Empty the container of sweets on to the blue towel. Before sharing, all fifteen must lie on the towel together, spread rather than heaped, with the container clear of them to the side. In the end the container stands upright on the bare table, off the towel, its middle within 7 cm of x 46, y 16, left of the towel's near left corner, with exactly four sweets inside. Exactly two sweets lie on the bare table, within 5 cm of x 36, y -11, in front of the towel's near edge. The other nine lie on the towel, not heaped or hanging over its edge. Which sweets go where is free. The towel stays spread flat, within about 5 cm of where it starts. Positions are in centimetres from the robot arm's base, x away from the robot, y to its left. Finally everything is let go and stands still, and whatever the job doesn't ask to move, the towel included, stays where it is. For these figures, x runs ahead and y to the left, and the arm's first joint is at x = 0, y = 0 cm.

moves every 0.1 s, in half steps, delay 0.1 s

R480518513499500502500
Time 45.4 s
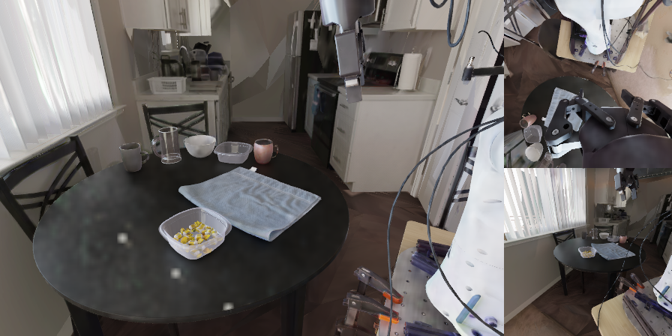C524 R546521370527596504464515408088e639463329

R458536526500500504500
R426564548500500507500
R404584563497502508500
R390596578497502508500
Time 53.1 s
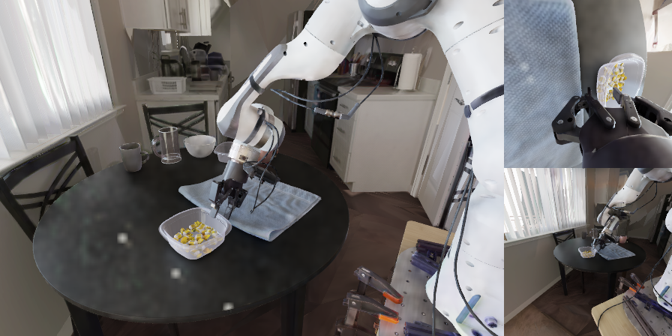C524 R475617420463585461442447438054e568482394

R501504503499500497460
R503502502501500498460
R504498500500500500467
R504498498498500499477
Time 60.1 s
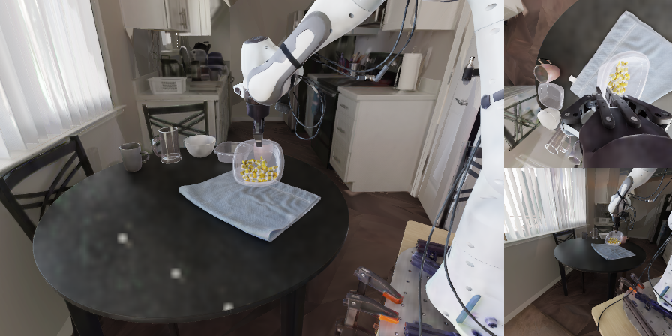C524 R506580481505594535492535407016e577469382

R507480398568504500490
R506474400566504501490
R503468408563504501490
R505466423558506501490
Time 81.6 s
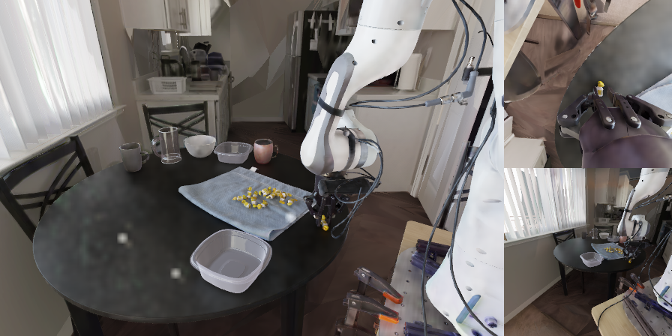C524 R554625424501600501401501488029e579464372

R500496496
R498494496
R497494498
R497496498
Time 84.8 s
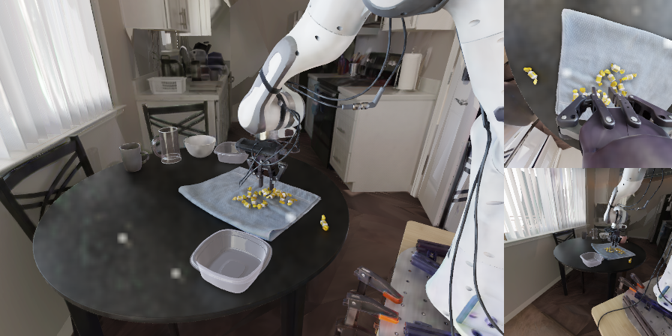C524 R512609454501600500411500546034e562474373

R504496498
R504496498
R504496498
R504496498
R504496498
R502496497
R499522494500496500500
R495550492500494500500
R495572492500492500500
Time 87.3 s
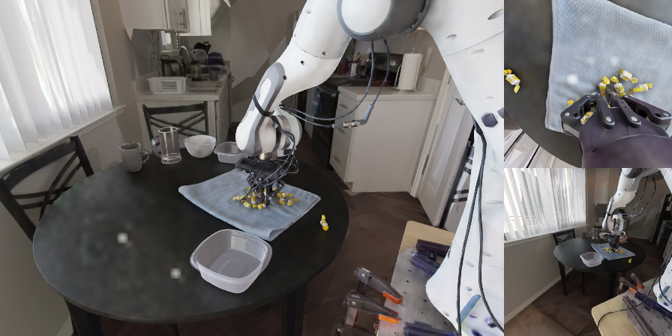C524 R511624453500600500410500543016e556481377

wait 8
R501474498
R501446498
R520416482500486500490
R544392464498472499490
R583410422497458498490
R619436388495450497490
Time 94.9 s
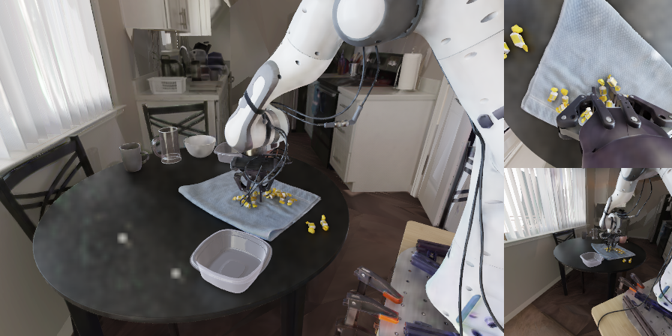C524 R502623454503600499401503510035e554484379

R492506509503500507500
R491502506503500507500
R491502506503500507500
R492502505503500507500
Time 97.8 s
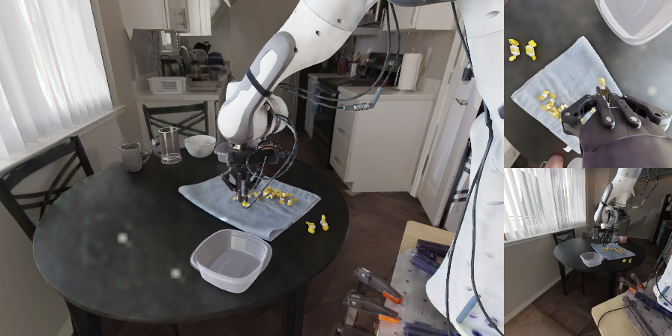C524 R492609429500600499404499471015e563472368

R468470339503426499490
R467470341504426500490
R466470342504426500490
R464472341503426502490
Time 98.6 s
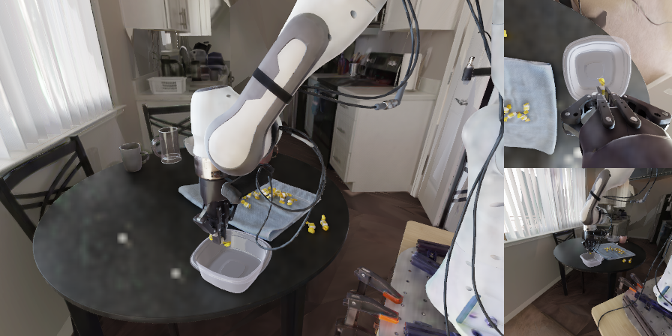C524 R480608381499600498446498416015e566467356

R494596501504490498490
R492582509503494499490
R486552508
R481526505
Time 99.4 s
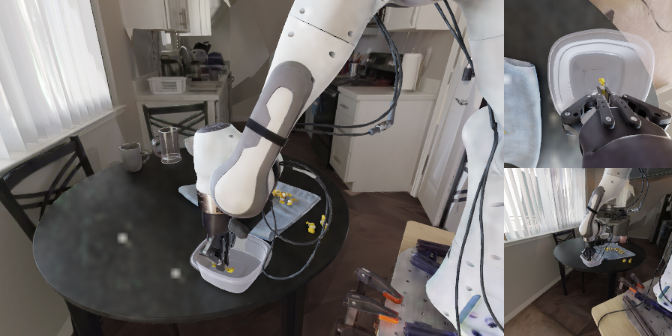C524 R481624379500600500453500412015e557474357

R486500500500500500515
R493502500501502498508
hold
hold
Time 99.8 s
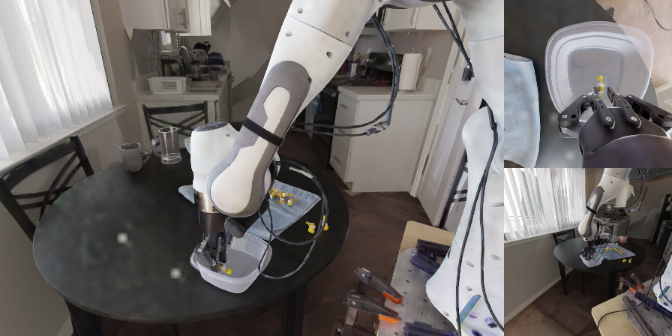C524 R479624379499600500453500412030e556474357

hold
R504498498
R503498499
hold
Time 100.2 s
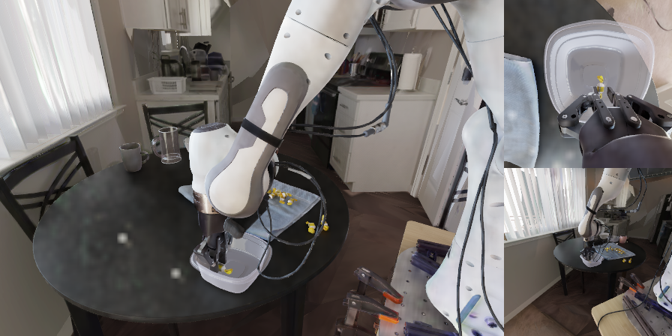C524 R479624379500600500453500412030e556475357

hold
hold
hold
hold
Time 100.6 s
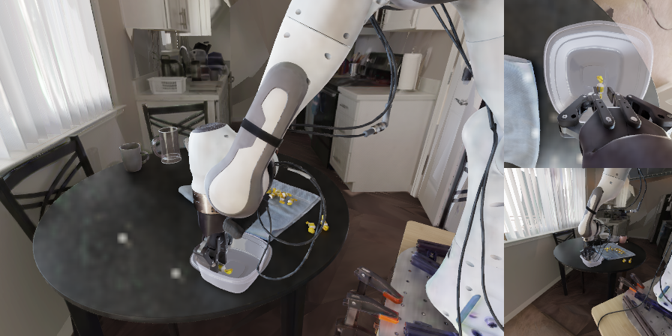C524 R479624379500600500452500412030e556475357

hold
hold
hold
hold
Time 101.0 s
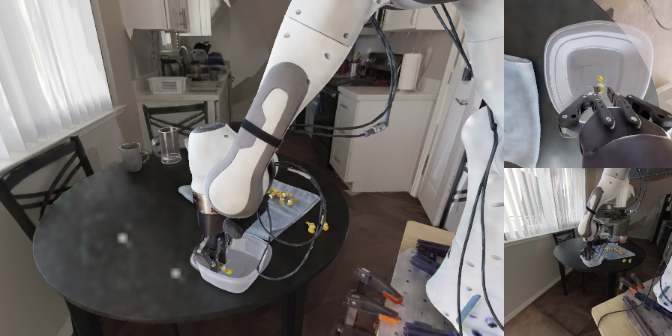C524 R479624379500600501452501412030e556475356

hold
hold
R501468498
R501438498
R505394515499506502508
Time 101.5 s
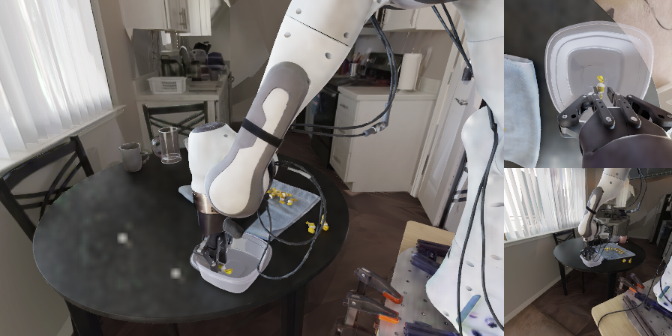C524 R479623379501600501452501412030e557474356

R507362530499512502508
R521382576499518502506
R533416614499524502500
R542466646497526501500
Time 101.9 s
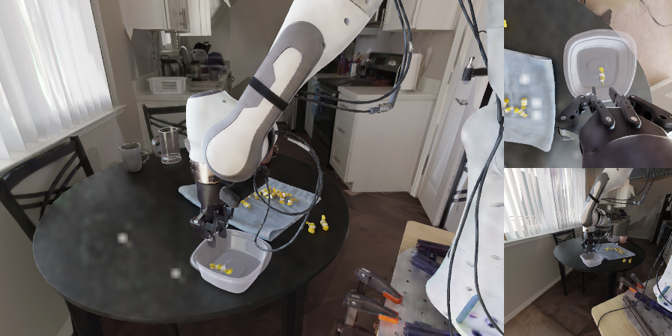C524 R479607386500600501447501415038e565468357

R545500662497528501500
R539518665497526501500
R530524664497524501500
R520528661496524502500
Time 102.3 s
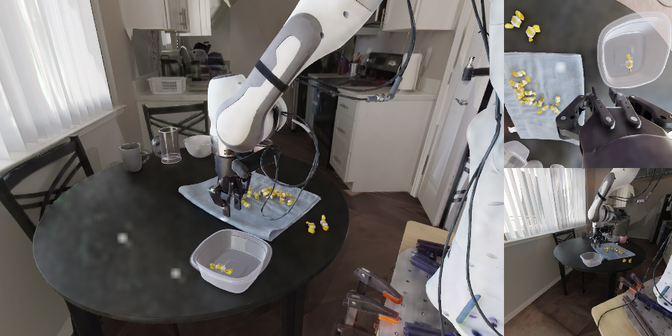C524 R487603411501600502434502425038e568467363

R516528660496524502500
R514530657496522502500
R513530654496522502500
R507528629496518502500
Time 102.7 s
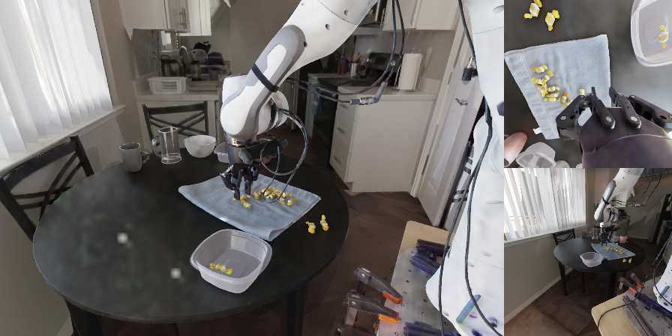C524 R492605432501600502424502435038e565470370

R502526607495514504500
R492522566495506504500
R486518534495500504500
R485514512495496504500
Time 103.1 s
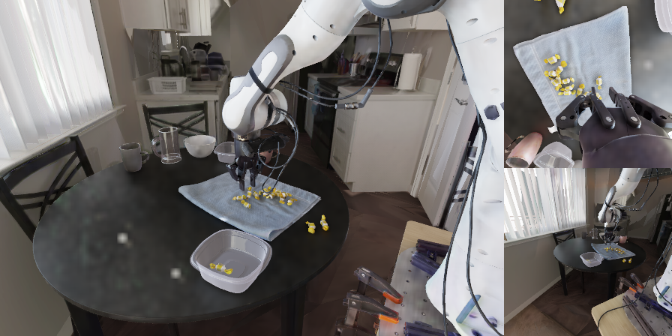C524 R496607450502600502418503443038e562476377

R485510502495496504500
R487510502495496504500
R490508501495496504500
R494508501
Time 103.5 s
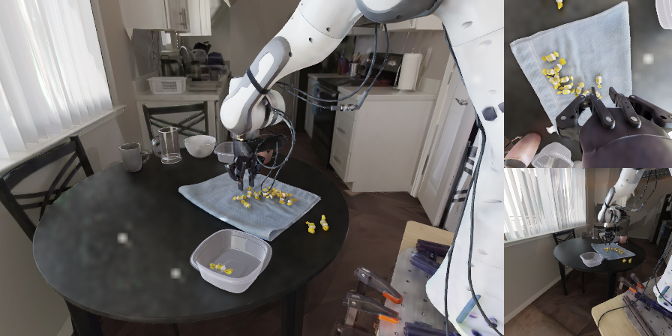C524 R494608451501600501418501443038e561477378

R498504503
R501502503
hold
hold
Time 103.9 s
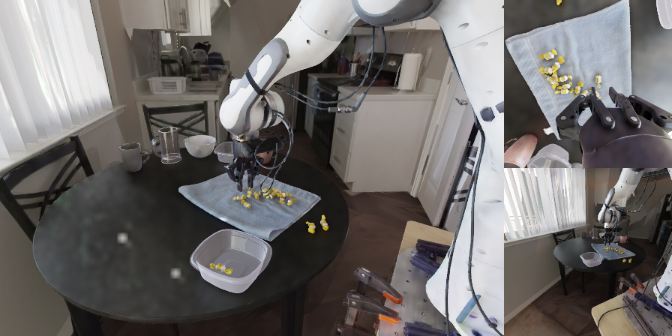C524 R494609452500600500419500442038e561478379

hold
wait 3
R507524493501494498500
R510550487501486498500
R513572487500486500500
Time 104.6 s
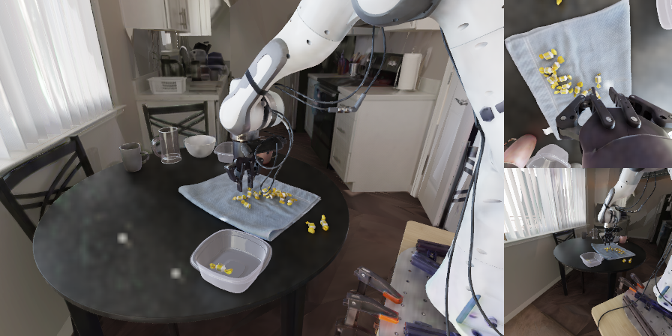C524 R494610451500600499420500440038e560478379

R511584493502490501500
R507576500503494502500
R504562505505498503500
R500540504505498503500
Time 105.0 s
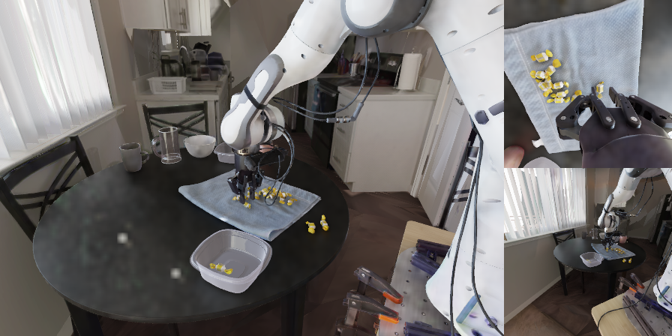C524 R496620449501600498423500437038e558482382

R497520505505498503500
R496508507505498503500
R495502509505500503500
R495502509505500503500
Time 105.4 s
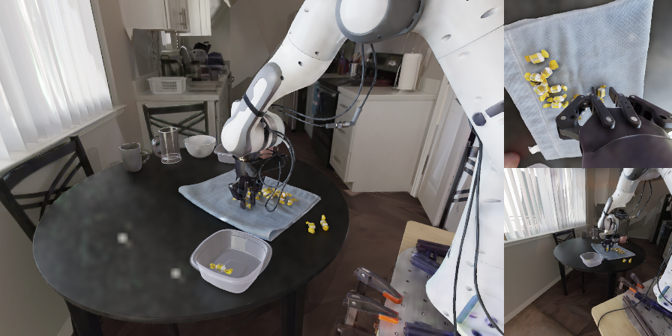C524 R496624448502600498423500436038e556484383

R495502509505500503500
R497502505505500503461
R501504503503500502461
R503504499502500501465
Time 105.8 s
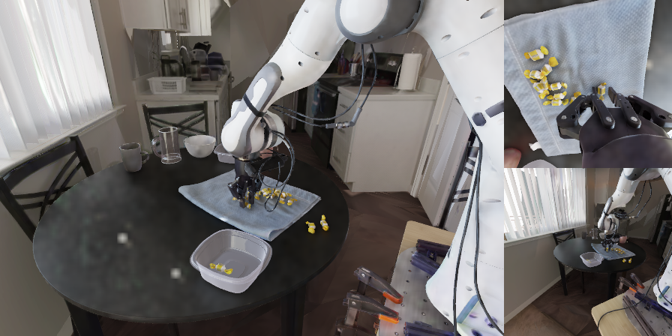C524 R495624450500600500423500436030e556484383

R505504496500500500475
R503502495500500500484
R502500497500500500485
R502500497500500500485
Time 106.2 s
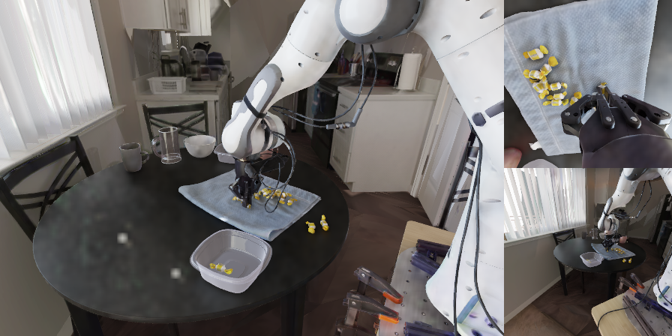C524 R495624450500600501423500436014e556484383

R502500497
R502500497
R502500497
R502500497
R502498497
R502498497
R502498497
R502498497
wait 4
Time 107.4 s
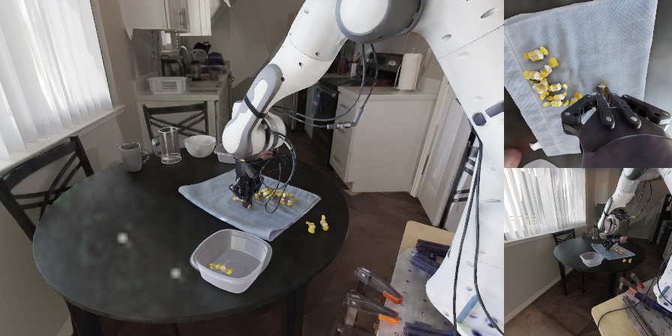C524 R495624449500600501423500436014e557483382

R500474500
R498446499
R498414477500496500490
R500388455498492499490
R502400409499486497490
R505420371500480496490
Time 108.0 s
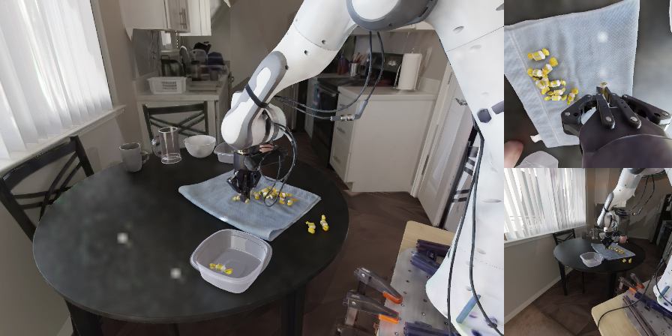C524 R493615446498600500425498434014e560479379

R509446345501478494490
R509464334501480494490
R505470336502480497490
R503472344504480498490
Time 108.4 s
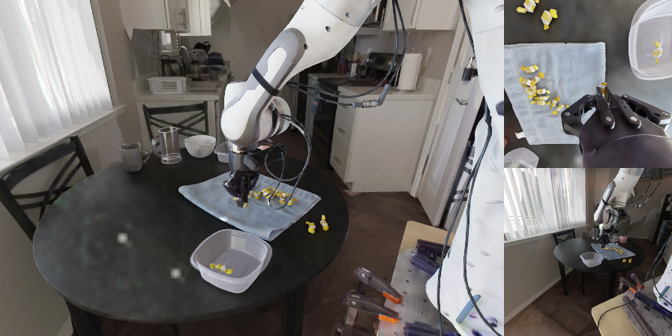C524 R492608422500600498434498425014e566470369

R499470349504480500490
R498470351506482501490
R496472351506482501490
R496474351506482501490
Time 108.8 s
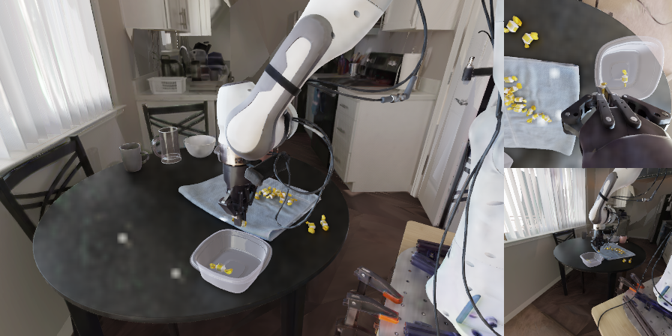C524 R492607400501600497442498418014e571465361

R492510375506484501490
R492548399505486503490
R493578446506492501490
R492598483
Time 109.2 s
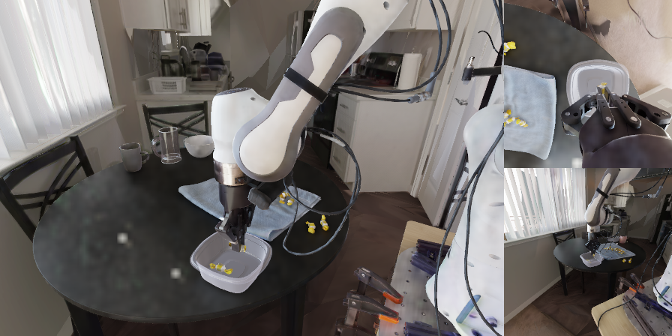C524 R492607376500600498452498412014e574463355

R486592508
R481580516504504500490
R477554514
R471530513
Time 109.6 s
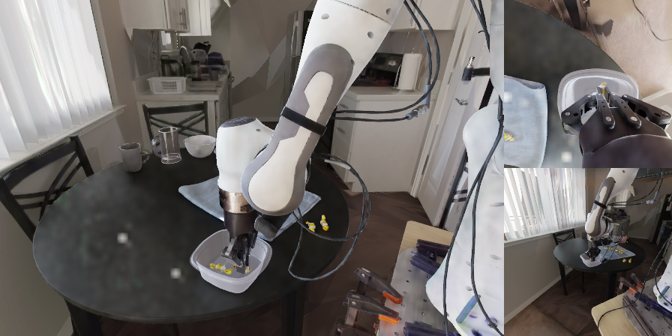C524 R495621373501600499454500411014e566467355

R469512512
R468504511
R470500510501504503516
R473502509501504503516
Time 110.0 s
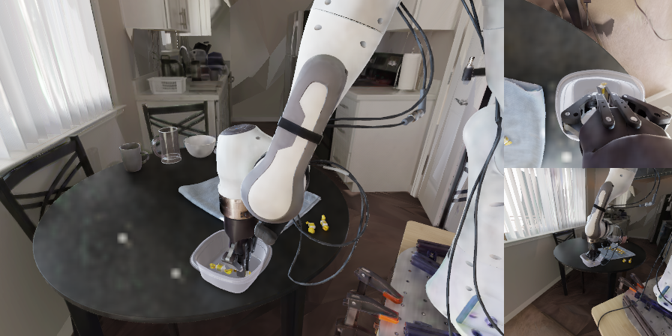C524 R494624373501600500455500411014e563469356

R473502509501504503516
R478504510502504501507
R484504507
R492504505
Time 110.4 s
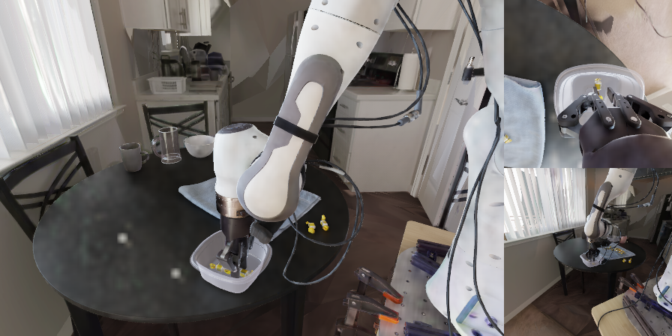C524 R492623374500600500454500411030e563469356

hold
hold
hold
R503496499
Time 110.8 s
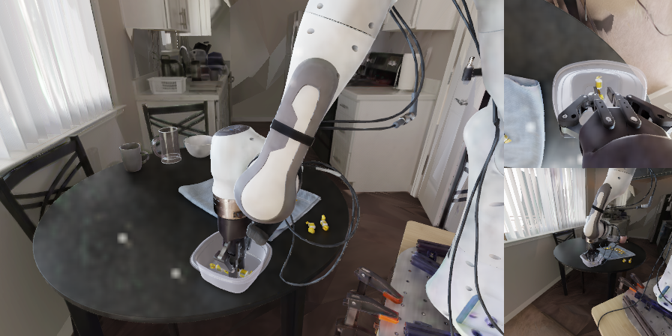C524 R490624375500600500453500412029e561470356

R503496499
R503496499
R503496499
R503496499
R503496499
R503496499
R503496499
R503496499
R503496499
R503498499
R504498498
R504498498
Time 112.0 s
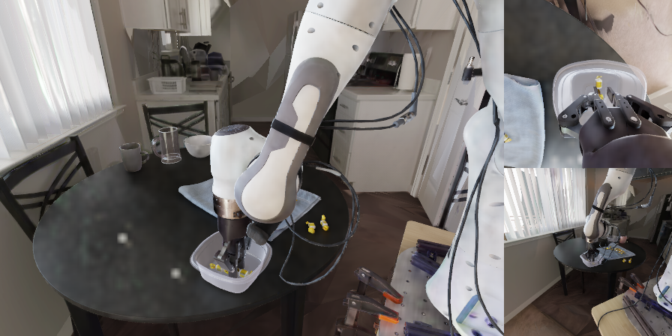C524 R490624375500600501453500412029e561470356

hold
hold
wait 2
R503470499
R503440499
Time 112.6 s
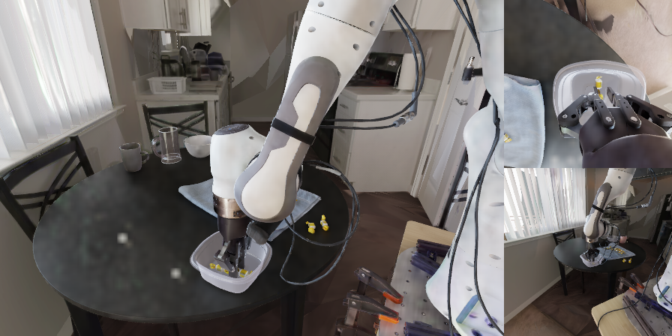C524 R491624374500600500453501412029e562470356

R501398517499498502509
R501366533499494502509
R502386584501488503507
R502420626501482503500
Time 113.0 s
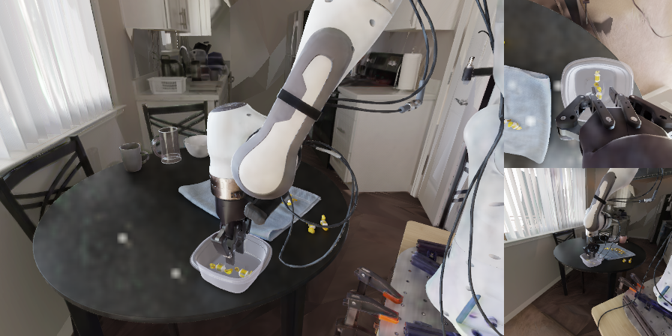C524 R490611377500600500454500411038e570465356

R498466659500478500500
R493502675498476499500
R482520677498476499500
R474530675498474499500
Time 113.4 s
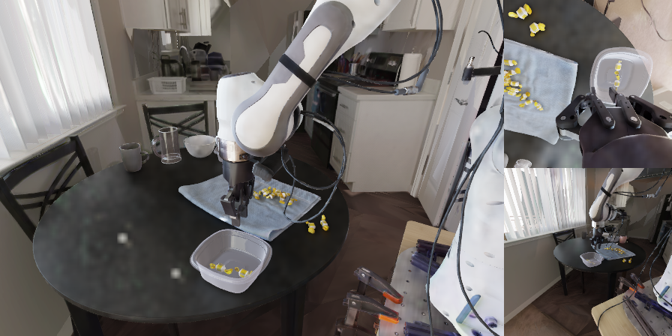C524 R492602399500600501461501408038e576463361

R468536673498474499500
R464538673497476501500
R461538673496476500500
R461536676496476500500
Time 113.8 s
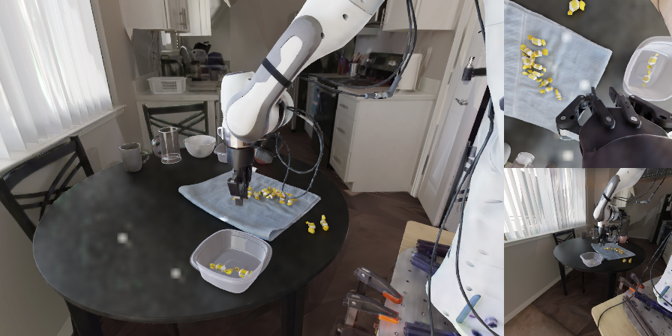C524 R492603424500600502471502404038e570468370

R462536672494476501500
R461536666496476502500
R460536640496478502500
R460536614496482502500
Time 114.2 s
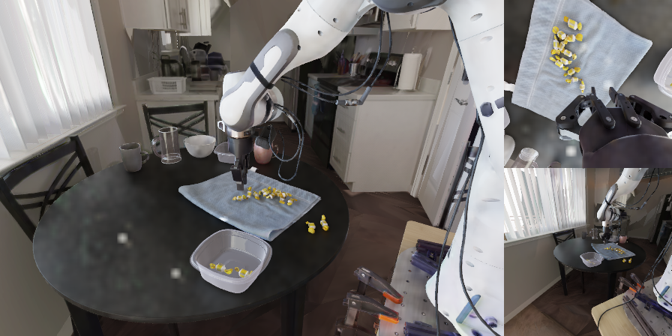C524 R491605449501600502480502402038e565475380

R461532570495486504500
R462528538495490504500
R467524515495492504500
R471520505495494504500
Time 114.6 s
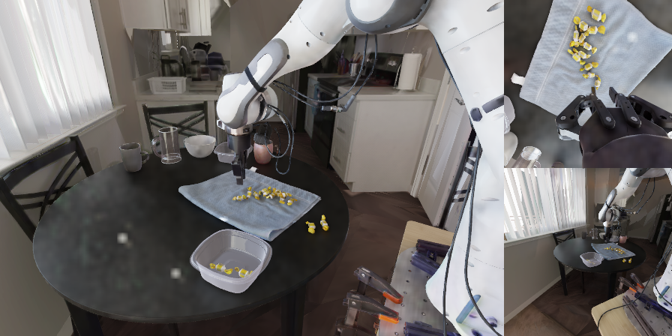C524 R490607460502600502484502401038e562481386

R475518503495494504500
R479518503495494504500
R482516506498496503500
R490514505
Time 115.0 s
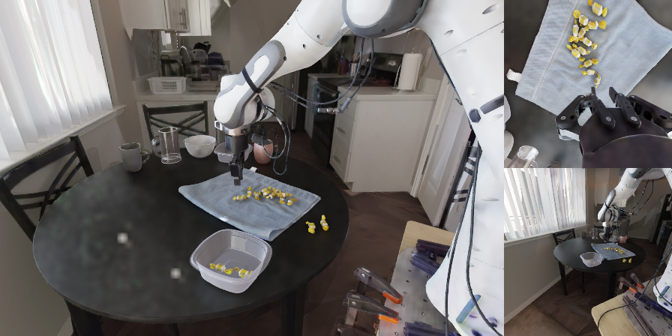C524 R488608460501600501486501401038e560483387

R493508503
R496502502
hold
R500496500
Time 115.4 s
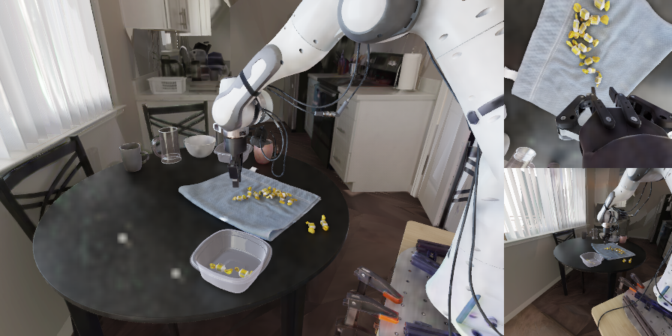C524 R486609461501600500487500401038e559485388

R501496498
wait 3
R503498499
R503498499
R503498499
R510524499500520500500
R515550498500538500500
R517570499500538500500
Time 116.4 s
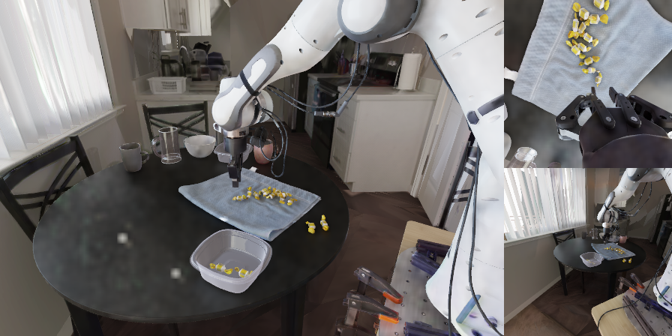C524 R487610461500600500484500401038e559485388

R516586501501530498500
R510578504503518499500
R504568505503512499500
R500544507503508499500
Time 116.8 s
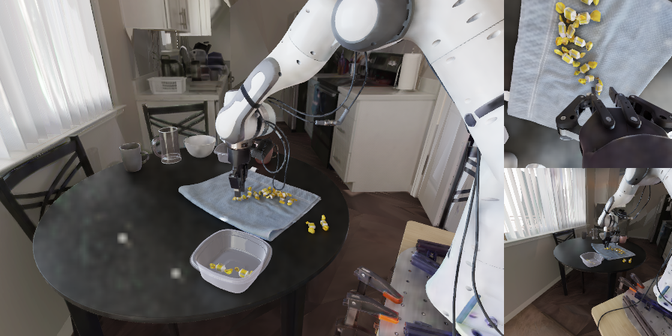C524 R489619460500600499472499404038e558488390

R499526506503506499500
R497514505
R497508505
R497508505
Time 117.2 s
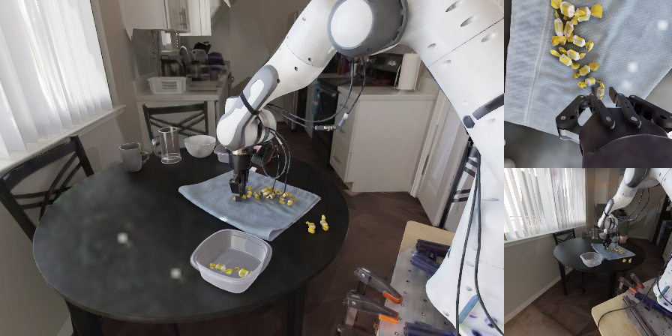C524 R489623460500600499471499404038e556490391

R497508505
R497508505501504498461
R498508503501502498461
R497506505501502498465
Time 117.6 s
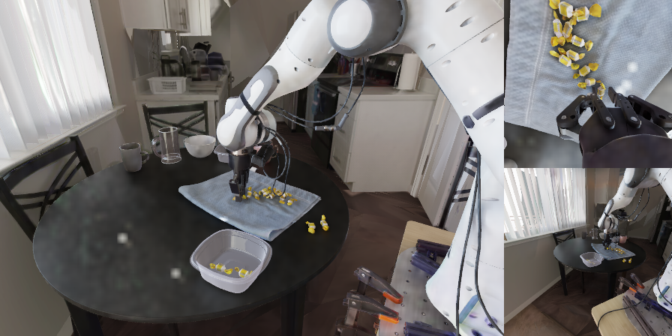C524 R489624460499600500469499405030e556490391

R497502505501500498475
R498500503501500498484
R499500502501500498485
R500500500501500498485
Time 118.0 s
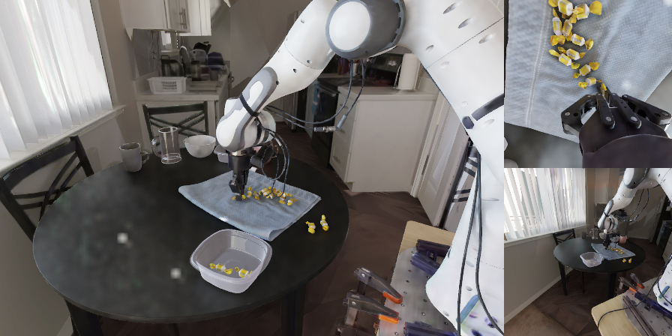C524 R489624461499600500469500405014e556491391

hold
hold
hold
hold
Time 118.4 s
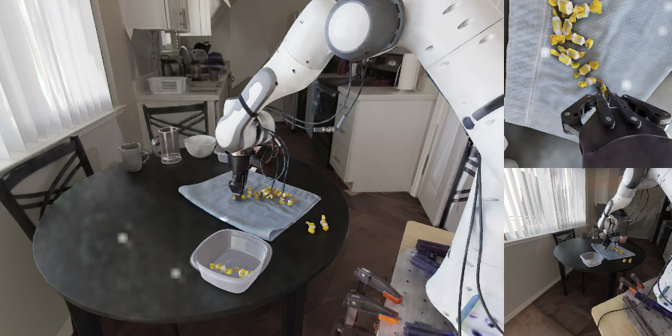C524 R488624461500600501468500405014e555491390

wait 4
R503474499
R502446497
R501414475
R501388449498502499490
R501398400498506499490
R507420356498508499490
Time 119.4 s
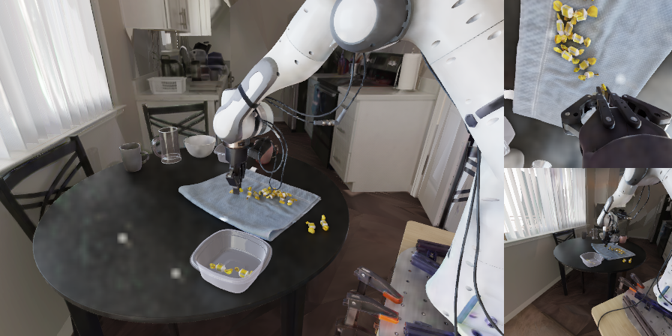C524 R486615459499600501468501405014e557487387

R511448326497510498490
R516464315498510499490
R517472317500510500490
R516472322502510501490
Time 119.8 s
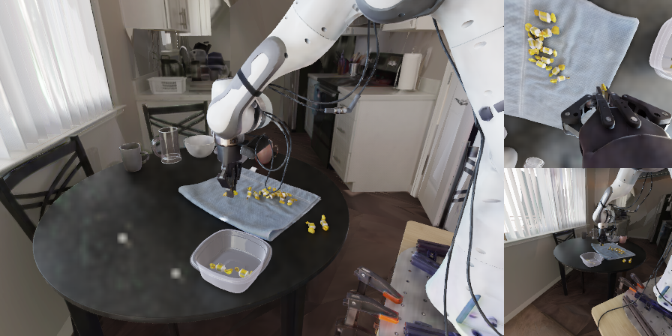C524 R483608437501600499463500407014e560477377

R516472326503510502490
R513470327502510504490
R512472329502510504490
R512476329502510504490
